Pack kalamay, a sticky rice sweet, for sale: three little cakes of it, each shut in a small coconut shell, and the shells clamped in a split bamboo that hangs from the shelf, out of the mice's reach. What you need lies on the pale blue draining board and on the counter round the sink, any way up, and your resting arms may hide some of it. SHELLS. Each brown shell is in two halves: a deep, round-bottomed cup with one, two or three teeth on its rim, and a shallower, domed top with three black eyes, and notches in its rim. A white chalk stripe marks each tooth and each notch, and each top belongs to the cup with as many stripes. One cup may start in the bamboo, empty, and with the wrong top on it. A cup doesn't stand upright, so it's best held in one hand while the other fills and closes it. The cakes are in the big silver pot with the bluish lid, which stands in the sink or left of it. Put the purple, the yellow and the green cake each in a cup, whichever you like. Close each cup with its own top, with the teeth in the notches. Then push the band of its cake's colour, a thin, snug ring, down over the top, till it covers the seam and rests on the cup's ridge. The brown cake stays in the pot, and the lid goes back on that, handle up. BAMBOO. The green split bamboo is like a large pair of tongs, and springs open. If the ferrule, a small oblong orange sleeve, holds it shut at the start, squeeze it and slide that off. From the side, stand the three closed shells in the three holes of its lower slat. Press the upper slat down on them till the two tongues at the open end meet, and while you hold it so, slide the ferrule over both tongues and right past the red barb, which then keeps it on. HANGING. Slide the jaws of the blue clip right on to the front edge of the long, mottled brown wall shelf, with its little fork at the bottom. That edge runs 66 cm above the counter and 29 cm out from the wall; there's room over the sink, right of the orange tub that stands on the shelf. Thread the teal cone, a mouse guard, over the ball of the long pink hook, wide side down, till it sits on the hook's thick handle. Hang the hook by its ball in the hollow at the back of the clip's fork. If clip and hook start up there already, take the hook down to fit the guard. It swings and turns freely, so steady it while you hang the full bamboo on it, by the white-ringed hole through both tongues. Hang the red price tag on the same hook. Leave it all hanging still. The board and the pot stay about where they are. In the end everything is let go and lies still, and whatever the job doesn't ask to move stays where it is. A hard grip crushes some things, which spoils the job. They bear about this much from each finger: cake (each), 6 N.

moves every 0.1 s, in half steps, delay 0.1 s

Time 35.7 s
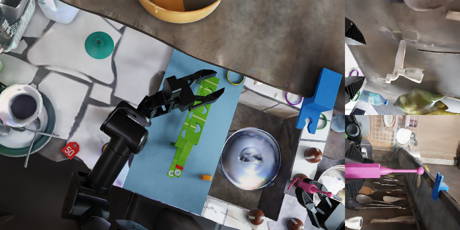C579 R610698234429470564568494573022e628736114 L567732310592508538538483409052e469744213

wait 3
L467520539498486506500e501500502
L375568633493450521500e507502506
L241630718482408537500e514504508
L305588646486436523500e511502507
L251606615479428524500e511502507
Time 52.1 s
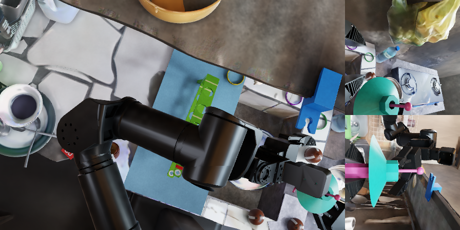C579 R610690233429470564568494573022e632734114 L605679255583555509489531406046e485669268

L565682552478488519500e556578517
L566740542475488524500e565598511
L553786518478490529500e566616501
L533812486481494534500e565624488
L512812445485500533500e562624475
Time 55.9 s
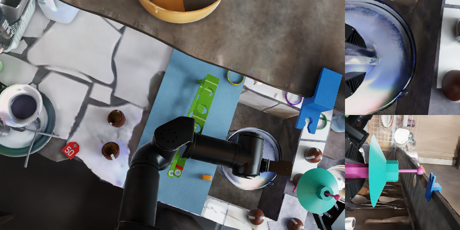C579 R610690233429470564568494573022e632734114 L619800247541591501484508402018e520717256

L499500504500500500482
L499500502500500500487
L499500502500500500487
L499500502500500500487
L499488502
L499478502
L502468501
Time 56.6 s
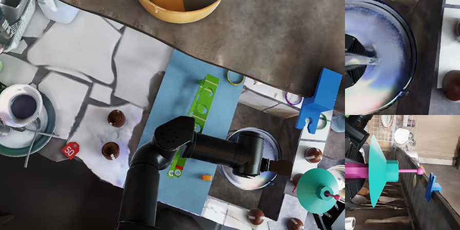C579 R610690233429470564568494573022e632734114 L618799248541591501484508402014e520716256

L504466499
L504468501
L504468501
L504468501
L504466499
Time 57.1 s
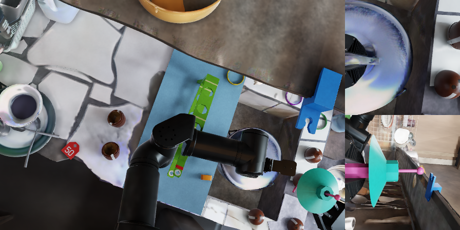C579 R610690233429470564568494573022e632734114 L618792248541591501484508402014e520714258

L504478501
L504490501
hold
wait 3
L502492499499500498490e496502501
L502480501491498494490e483502504
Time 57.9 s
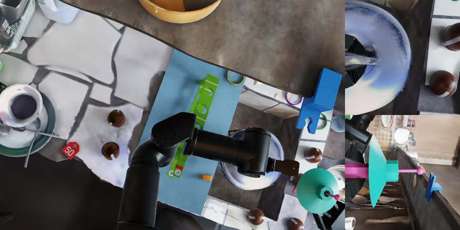C579 R610690233429470564568494573022e632734114 L619789248542591501484508402014e518713259

L498460506482496489490e467504508
L498438516475494485490e452504510
L495412526470492480490e441502512
L487390536468492473490e427500510
L475372549469492469490e415498509
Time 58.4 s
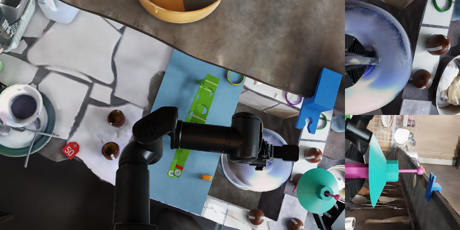C579 R610690233429470564568494573022e632734114 L617771251555582482488486402014e506713260

L460356558473494468490e410496503
L444344564480496466490e405492498
L426340563484500465490e401488493
L410344559492502467490e402484489
L401352549497502470490e405480484
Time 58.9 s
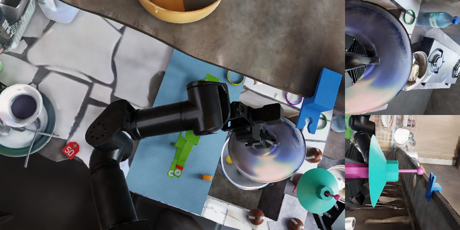C579 R610690233429470564568494573022e632734114 L601732265575558468482472406013e483710260

L396366533502504476490e412476481
L398382517507506481490e423474478
L409400507510506486490e435476479
L423422501509506490490e447478480
L443448498506504493490e463484484
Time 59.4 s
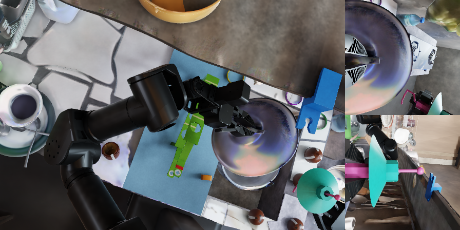C579 R610690233429470564568494573022e632734114 L576704269581547466472480406013e465705256

L468472498e478490490
L488490499e492496498
L499498498
hold
hold
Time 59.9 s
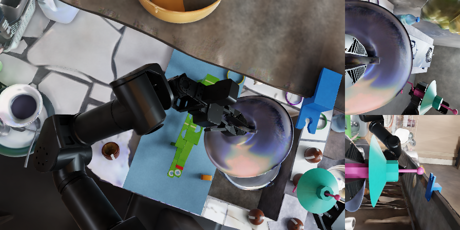C579 R610690233429470564568494573022e632734114 L572700269582547466472481406013e458702252

hold
L466522535492492506490e480498489
L385570607477470519490e440490460
L309604653466450528490e411476436
L323588617471456525490e426472443
L415542550486480513490e468484473
L481510510497496503490
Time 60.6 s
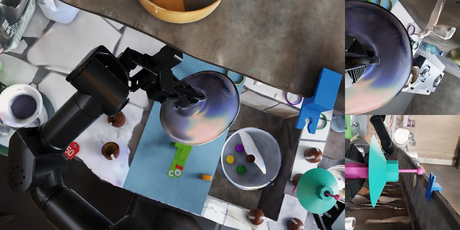C579 R610690233429470564568494573022e632734114 L541717292581555478502461408013e447699244

hold
hold
hold
L485524533501488504490e499504498
L435590613505458520490e500512494
L351672691509426544490e499522487
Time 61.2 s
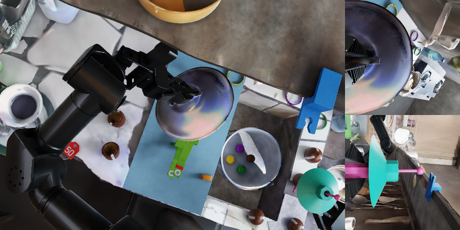C579 R610690233429470564568494573022e632734114 L535724303579560490516464408013e446700243

L385626623505450530490e500516492
L334648608500448539490e499520489
L241692623506430564490e500524485
L302644570500448548490e497516487
L340606520497466536490e499514489
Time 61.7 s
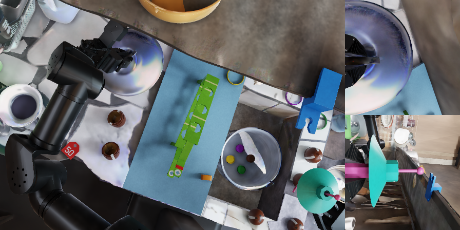C579 R610690233429470564568494573022e632734114 L488765334541587528571488431013e446704240

L352580521501472535490e500512494
L402554503496480522490e499508496
L486512498
hold
hold
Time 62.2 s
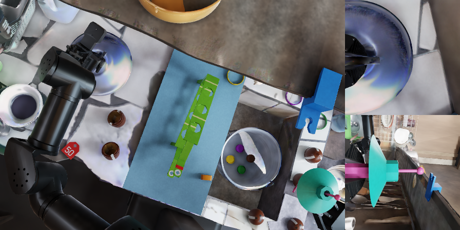C579 R610690233429470564568494573022e632734114 L470774337524591533580500440013e446706239

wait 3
L498512499
L498522499
L501518498
L501514498
L498514499
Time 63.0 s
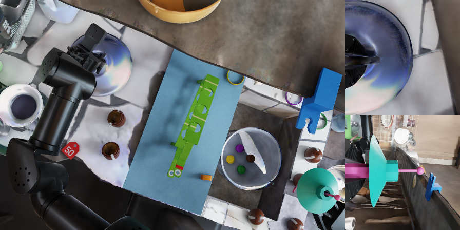C579 R610690233429470564568494573022e632734114 L469777337524591533580500441013e446708239

L498516499
L498514499
L500514500
L500514500
L498508499500502500535
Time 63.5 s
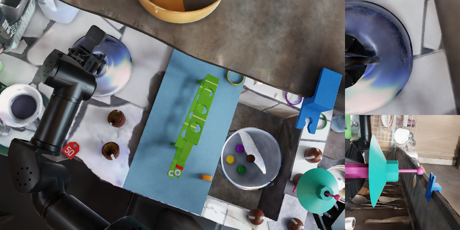C579 R610690233429470564568494573022e632734114 L469781337524591533580500441013e447709239

L498504499500502500535
L498502499500500500529
L499502498500500500512
hold
hold
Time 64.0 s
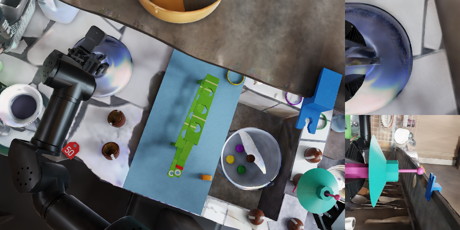C579 R610690233429470564568494573022e632734114 L469781337524591533580500440046e447709239

hold
hold
L500488500
L500476500
L499476502
L501476502
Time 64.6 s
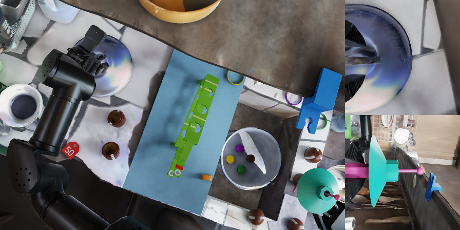C579 R610690233429470564568494573022e632734114 L469778337524591533580500440046e446708238

L501474498
L500476500
L499488502
hold
hold
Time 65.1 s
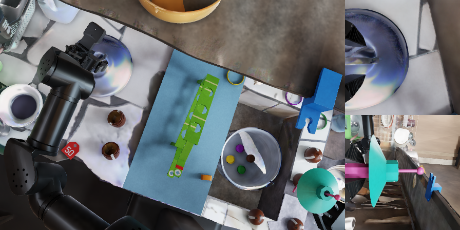C579 R610690233429470564568494573022e632735115 L469774337524591533580500440046e445706239

hold
R499494504e505502505
R496478515503500505490e513508520
R490456530506500510490e523516539
R479438542507498514490e532522558
R469422548509496515490e541522575
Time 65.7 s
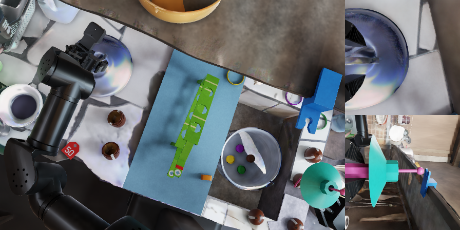C579 R609683239432464564569498572022e636736122 L469774337524591533580500440046e445706239

R458412549509496515490e547520589
R448410548505494512490e552512600
R436412545502492509490e557502608
R427418541499492504490e558490612
R419430533496494499490e556478610
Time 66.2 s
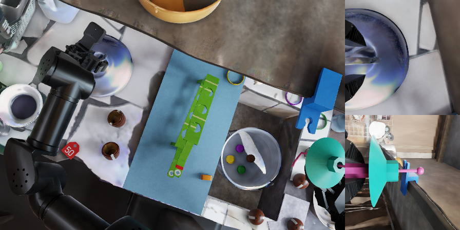C579 R597663253435456562567505574022e649737145 L469774337524591533580500440046e445706239

R416444528494496492490e555466605
R416460520493496488490e551456596
R424474515492500483490e546450586
R433488511492502481490e541448575
R447494507495504480490e534448560
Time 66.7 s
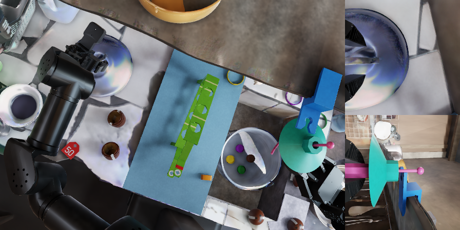C579 R579654259432468565568505573022e660729167 L469774337524591533580500440046e445706239

R459500506494506482490e527454546
R470500503497504487490e518464534
R482500499500502492490e510480519
R492502498e504492507
R497500497
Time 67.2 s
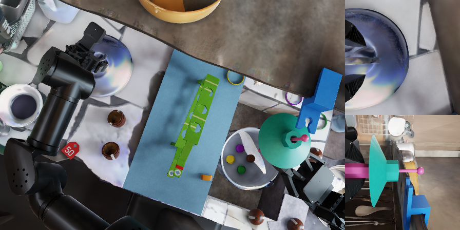C579 R573655261431476569571501571022e665721175 L469774337524591533580500440046e445706239

hold
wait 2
R507500506
R513500514
R518502519
R516502519
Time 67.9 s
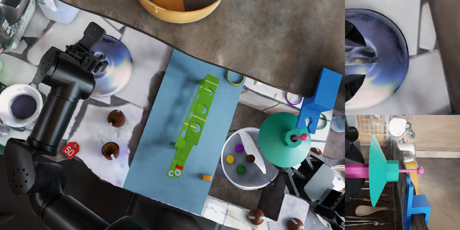C579 R574655262431476568570500571022e665720175 L469774337524591533580500440046e445706239

R514502518
R511502515
R507500514
R505500514
R505498514
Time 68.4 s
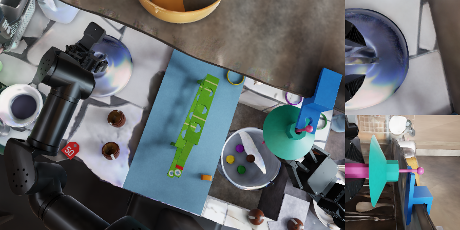C579 R576656266431477569571500571022e665720175 L469774337524591533580500440046e445706239

R505500512
R505500512
R505500512
R506498510
R504500509
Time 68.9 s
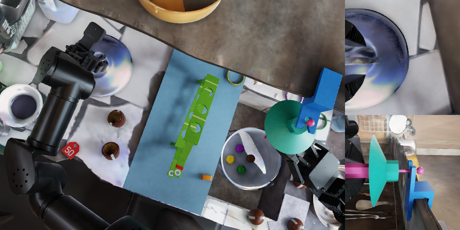C579 R577656268431477569571500571022e665720176 L469774337524591533580500440046e445706239

R502502507
R502502507
R502502507
R503506505
R501506502
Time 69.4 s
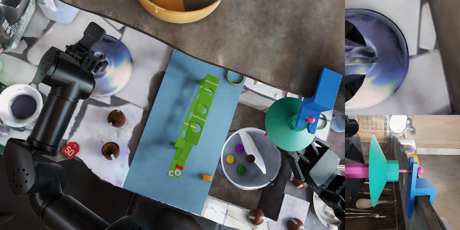C579 R577656269431476569571500571022e665721176 L469774337524591533580500440046e445706239

R502508501
R500506500
R500508500
R499508498
R499510498
